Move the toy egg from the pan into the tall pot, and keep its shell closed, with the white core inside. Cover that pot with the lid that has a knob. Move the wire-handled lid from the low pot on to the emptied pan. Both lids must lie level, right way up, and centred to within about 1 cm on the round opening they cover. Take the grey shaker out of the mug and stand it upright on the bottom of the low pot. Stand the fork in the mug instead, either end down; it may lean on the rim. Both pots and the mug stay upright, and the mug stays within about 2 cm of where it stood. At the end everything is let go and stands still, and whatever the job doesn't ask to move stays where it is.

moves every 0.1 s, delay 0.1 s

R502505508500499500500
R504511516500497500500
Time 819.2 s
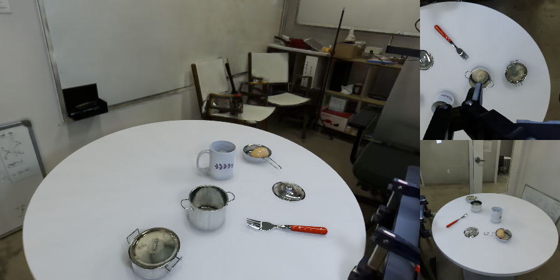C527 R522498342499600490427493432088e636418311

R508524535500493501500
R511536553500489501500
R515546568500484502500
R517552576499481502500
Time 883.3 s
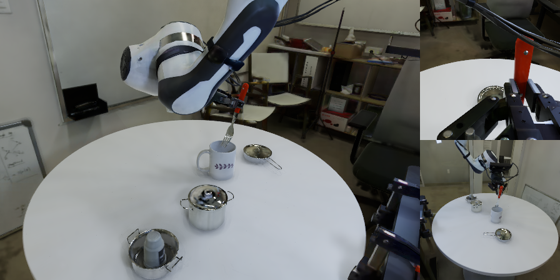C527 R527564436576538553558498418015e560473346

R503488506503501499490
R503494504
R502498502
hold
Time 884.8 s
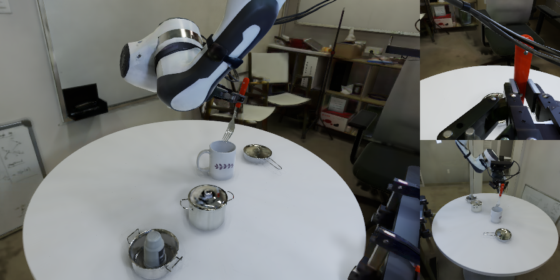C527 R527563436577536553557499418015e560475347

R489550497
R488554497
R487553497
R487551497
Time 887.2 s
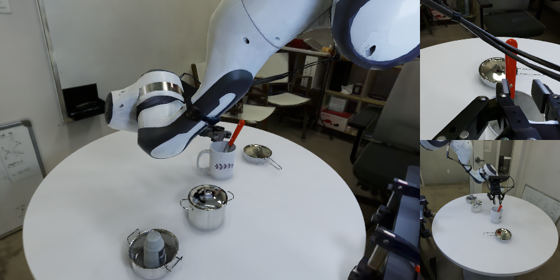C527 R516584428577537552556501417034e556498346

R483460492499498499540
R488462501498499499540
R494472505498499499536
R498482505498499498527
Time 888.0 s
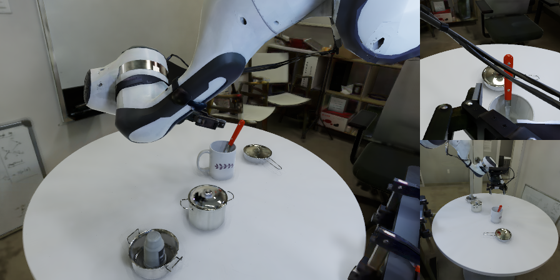C527 R511573426577537552556501417088e555497344

R501495502
R500496501
R500496500
R500497500
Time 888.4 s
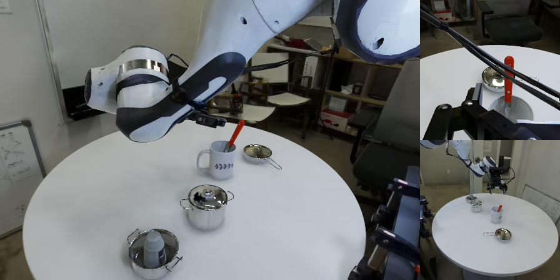C527 R511573427577537552556499417088e555497344

hold
hold
hold
R501501499
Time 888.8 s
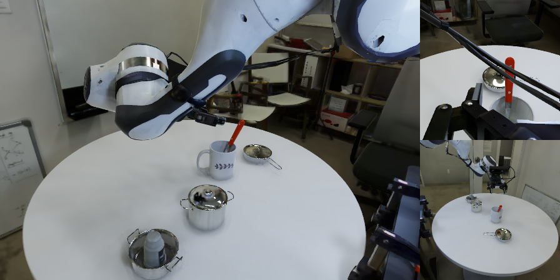C527 R511572427577537552557499418088e555496344

hold
hold
hold
hold
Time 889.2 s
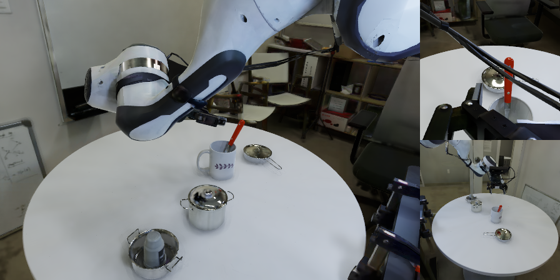C527 R511572427577537552556499417088e555496344

hold
hold
hold
hold
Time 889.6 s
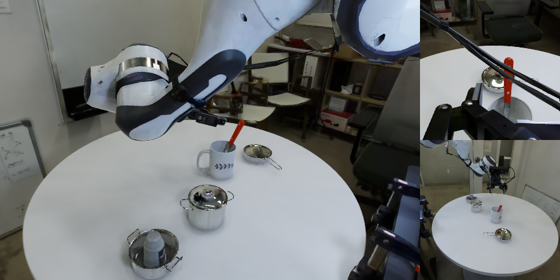C527 R511572427577537552557499418088e555496344

hold
hold
hold
hold
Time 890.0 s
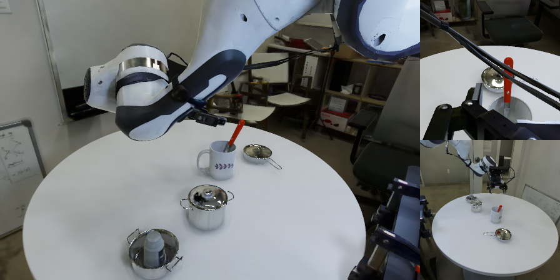C527 R511572426577537552557499418088e555496344

hold
hold
hold
hold
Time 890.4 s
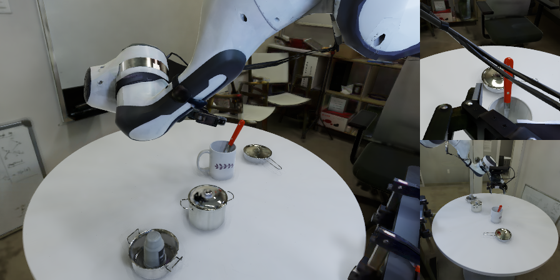C527 R511572427577537552557499418088e555496344

done
